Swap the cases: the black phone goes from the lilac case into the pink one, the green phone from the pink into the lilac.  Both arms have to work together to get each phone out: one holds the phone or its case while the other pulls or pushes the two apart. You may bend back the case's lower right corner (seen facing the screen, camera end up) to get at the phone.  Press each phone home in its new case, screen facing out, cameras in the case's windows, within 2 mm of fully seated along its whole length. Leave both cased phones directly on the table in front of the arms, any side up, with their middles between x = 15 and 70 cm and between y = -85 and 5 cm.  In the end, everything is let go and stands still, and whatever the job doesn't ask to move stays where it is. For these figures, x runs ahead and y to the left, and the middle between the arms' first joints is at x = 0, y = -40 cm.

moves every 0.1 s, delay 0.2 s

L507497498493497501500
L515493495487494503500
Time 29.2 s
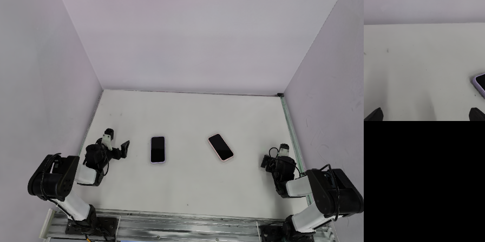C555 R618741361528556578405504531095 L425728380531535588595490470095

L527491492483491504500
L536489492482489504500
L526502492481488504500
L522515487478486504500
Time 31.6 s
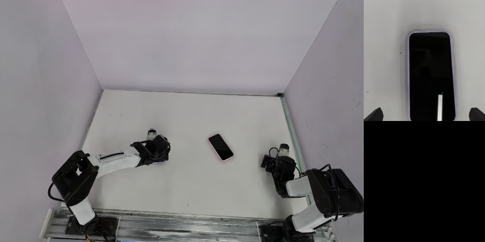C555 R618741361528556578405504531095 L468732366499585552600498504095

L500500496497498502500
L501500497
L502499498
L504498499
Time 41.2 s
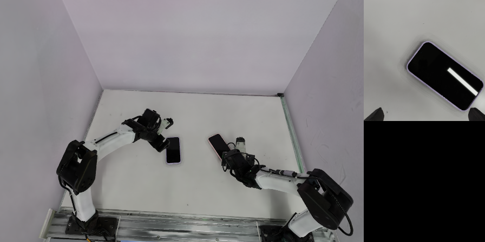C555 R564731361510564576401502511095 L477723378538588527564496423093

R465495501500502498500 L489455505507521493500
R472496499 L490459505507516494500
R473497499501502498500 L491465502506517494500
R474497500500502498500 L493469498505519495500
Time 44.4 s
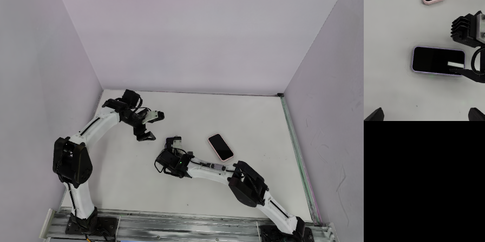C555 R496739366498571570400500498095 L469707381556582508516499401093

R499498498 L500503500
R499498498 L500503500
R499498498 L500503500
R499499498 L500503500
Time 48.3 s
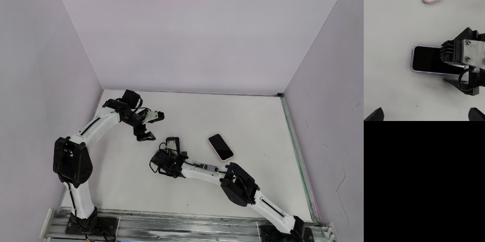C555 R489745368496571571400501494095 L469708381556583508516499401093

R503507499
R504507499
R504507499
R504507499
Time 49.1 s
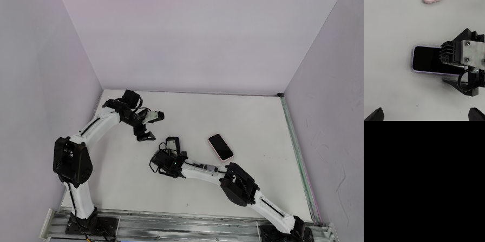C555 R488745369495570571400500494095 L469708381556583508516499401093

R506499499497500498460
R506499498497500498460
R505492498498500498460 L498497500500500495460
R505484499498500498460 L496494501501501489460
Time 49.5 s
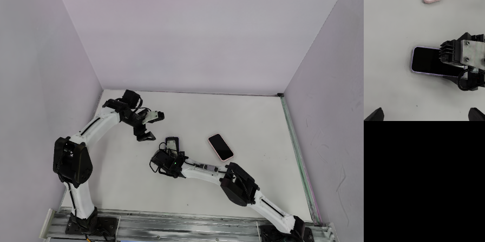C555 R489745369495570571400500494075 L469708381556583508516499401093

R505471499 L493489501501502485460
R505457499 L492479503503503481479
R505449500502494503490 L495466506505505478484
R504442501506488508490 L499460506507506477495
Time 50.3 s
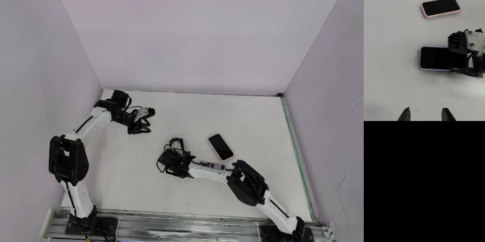C555 R497744365493574567402506483075 L464706383572570506516492402035

R465430516514494521490 L506474503506504490500
R468432512513497519490 L505478502505504492500
R478428512515492521490 L506473506506504488500
R480430512514493521490 L505474506506504489500
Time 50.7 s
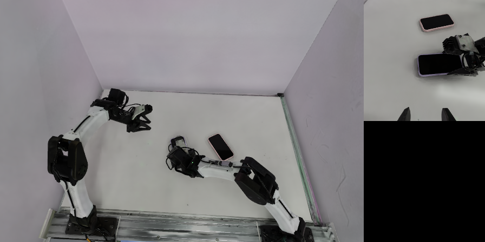C555 R499742368483572567404502473075 L465702384578562505513492401035

R486425514516488524490 L507472510506504486500
R483429516514491522490 L505480507504503489500
R490431518516487523490 L509480509503503486500
R493430519517484525490 L511480511502503484500
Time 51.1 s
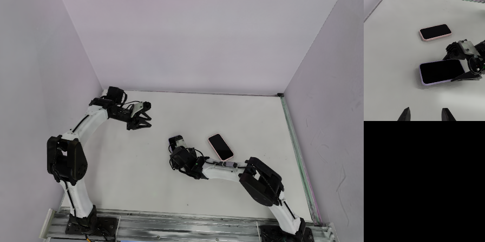C555 R499738367473568568406498465075 L466697385583556506510494401035

R496428518519479527490 L515479513502503481500
R490429517517483525490 L512482511502502485500
R480427515516488523490 L508485508501502489500
R473429511515492520490 L504489503500501493500
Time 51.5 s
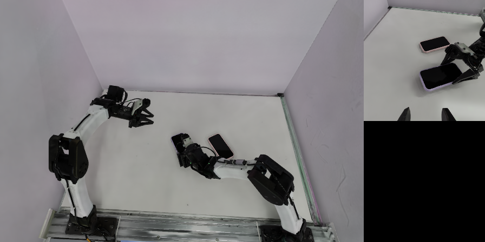C555 R505736369459563566412492453075 L469694388589545505507496400035

R479429508516488522490 L508490504499502490500
R489428510518483524490 L514488507500503486500
R498425513520479527490 L519488508500503482500
R496425516519484525490 L516493505499503485500
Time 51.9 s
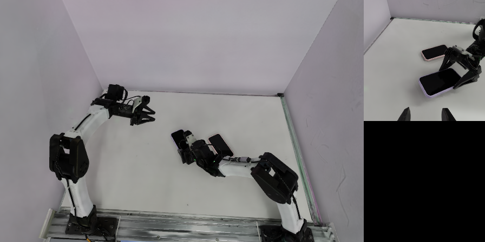C555 R505733371449557564417488445075 L471690390592539505507497400035

R489425515518489522490 L511496502498503490500
R479427507517492520490 L508494500499503494500
R475431500515492518490 L506495497499503496500
R484430503517487520490 L513495499500503492500
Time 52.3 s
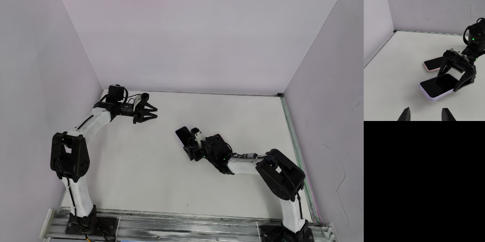C555 R511731375440551562423483439075 L473689393596529505507497400035

R493428506519482523490 L520494501500504487500
R503428511521478525490 L525496502500504484500
R511432516521477525490 L527496503501505482500
R514436516522476525490 L526494505502504481500
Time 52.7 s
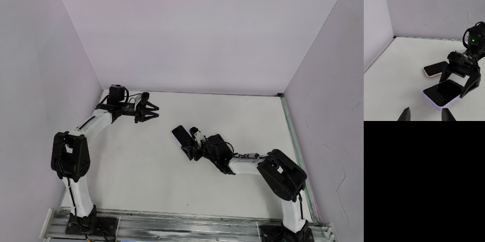C555 R508725374428541556433480429075 L476688393598522504505496400035

R511439510522474524490 L526490505504504480500
R507445504522471523490 L525488504504503480500
R505454501521471521490 L525486502505503480500
R500462500518477516490 L518486499504502484500
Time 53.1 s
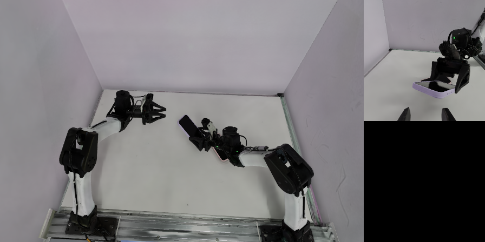C555 R516714381414520547449479417075 L484691395600506500500494400035

R497458500518478516490 L517485499504500486500
R495456499518479516490 L515478501505499486500
R495458500516481515490 L514476504506498487500
R495467499514482514490 L514482506504496490500
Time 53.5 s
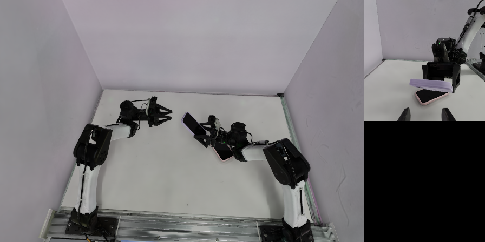C555 R518710383405505531469483407075 L490693394600493494494494400035

R497474498512484512490 L512488507501495493500
R496476499511485512490 L511488508501494494500
R497479499509487511490 L510489510500494495500
R499480499507491508490 L511491511500494495500
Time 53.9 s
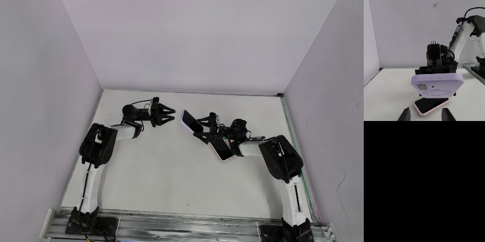C555 R516705383402494517484490402075 L493692392599488491490498400035

R501482500505495506490 L511493512499494496500
R502484501504498505490 L510495512499493496500
R502485504503500504490 L508494512499493496500
R501487505503500504490 L506494512499493497500
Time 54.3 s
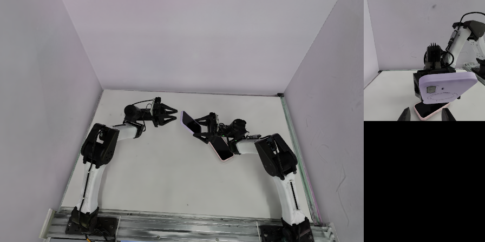C555 R515703381401488505496495400075 L496691392599487490490499401035

R501490506502501503490 L504495513499493497500
R501494505 L503495513499493497500
R501500503 L503494513499493497500
R500503502 L503494513499493497500
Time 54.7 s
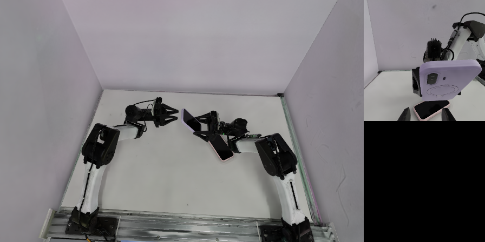C555 R515699382401484503497499400075 L497691391599486490490499401035

R499503501 L503495511499494497500
R499502501 L503496509499495498500
L502498505499497498500
L500500503
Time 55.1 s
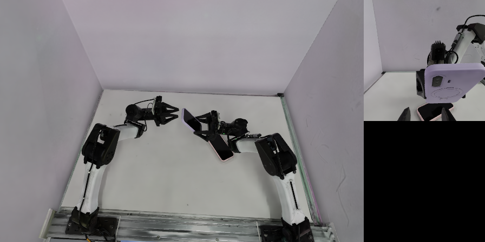C555 R515699382401484503497498400075 L497690394599485494494499400035

hold
hold
L499499498
L499498498
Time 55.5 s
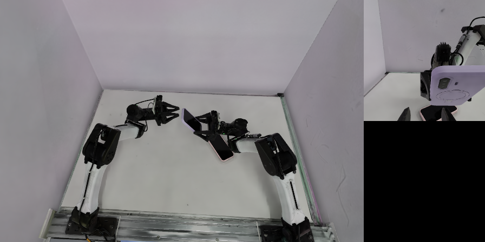C555 R515699382401484503497498400075 L498690395599484497497498400035

L499498498
L499498498
L499499498
hold
hold
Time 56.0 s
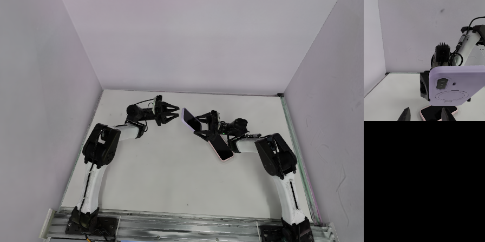C555 R515699383401484504496498400075 L498690395599483497497498400035

hold
hold
hold
L505500501
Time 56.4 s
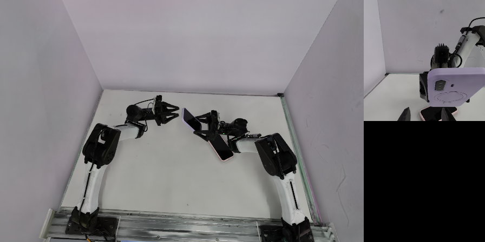C555 R515699383401484505496497400075 L498689395598483497496498400035

L510498503
L513496503
L514497502
L514500501
L512500502
L510499503
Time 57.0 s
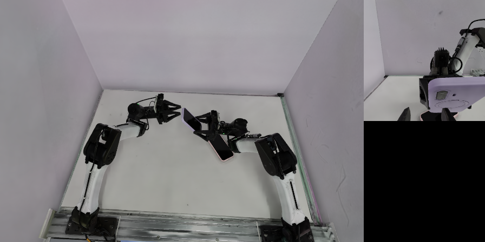C555 R515699383401484505496497400075 L500687395598482495495499400035

L509498504
L509497504
L509495504
L510494504
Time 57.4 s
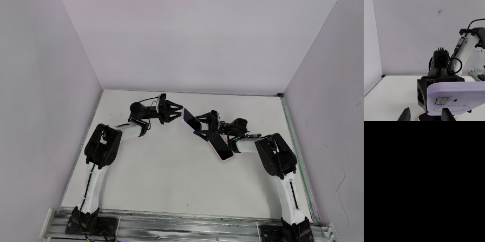C555 R515699383401484505496497400075 L502687394598483494494498400035

L511494504
L511492503
L512491503
L510492503
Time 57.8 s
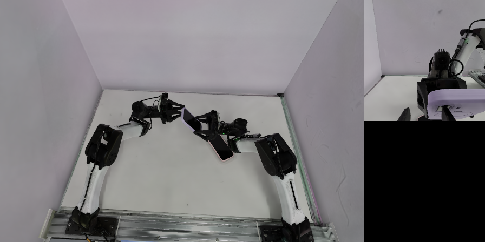C555 R515699383401484505496497400075 L504686395598484494493498400035

L510492502
L508492501502498499500
R499501498 L508492500502498499500
R499501498 L507492500502498499500
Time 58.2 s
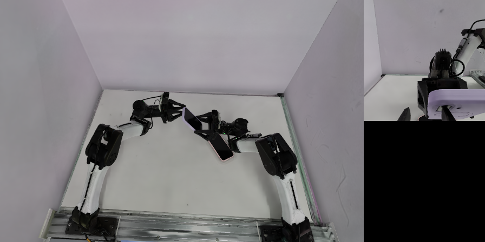C555 R516699384401484505495498400075 L505686395599484495494496400035

R499501498 L507492500502498499500
R499500498 L507492500
R499501498 L506492499
R498501497 L504492499
